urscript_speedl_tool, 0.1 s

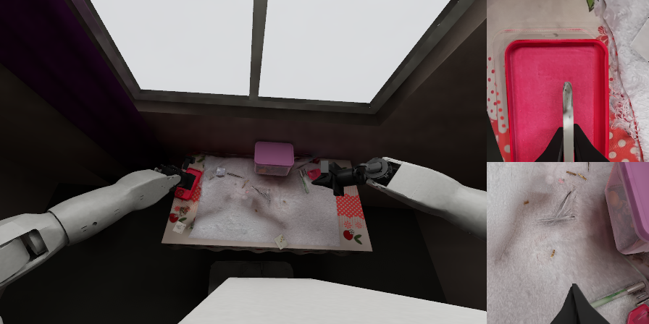R 272 685 273, -65 75 13, 19 -1 98, 0. L -242 851 345, 10 95 29, 95 0 -32, 8. Base. Head 0 62. Camera 878, 1 88 47, 100 -1 0

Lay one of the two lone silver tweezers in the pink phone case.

speedl(in_tool([0.000, 0.000, 0.000, 0.00, 0.00, 0.00]), a=5) # right
rq_move(255) # right
speedl(in_tool([0.000, 0.000, 0.000, 0.00, 0.00, 0.00]), a=5) # left
rq_move(242) # left
set_base([0.000, 0.000, 0.00])
set_head([0.00, 0.00])
